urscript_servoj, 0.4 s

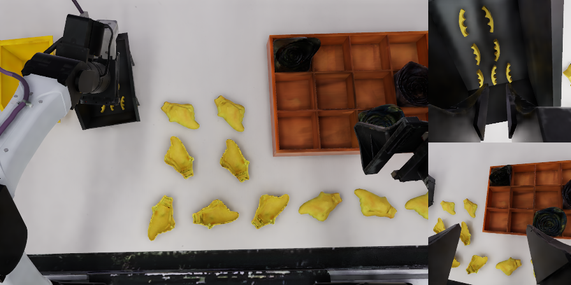R joints -1 52 63 -36 -12 11, 289 -258 304, 88 22 -42, 11 -96 -27, 87. L joints -13 116 86 -41 -2 -8, 415 211 49, 32 -5 -95, -7 -100 3, 22. Camera 155 -8 863, 19 0 -98, 0 -100 0
servoj([-0.0092, 0.9108, 1.0942, -0.6322, -0.2132, 0.1983]) # right
rq_move(0) # right
servoj([-0.2186, 2.0244, 1.4965, -0.7111, -0.0288, -0.1460]) # left
rq_move(190) # left

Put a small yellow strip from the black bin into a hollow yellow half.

servoj([-0.2181, 2.0596, 1.5507, -0.7520, -0.0376, -0.1335]) # left
rq_move(193) # left
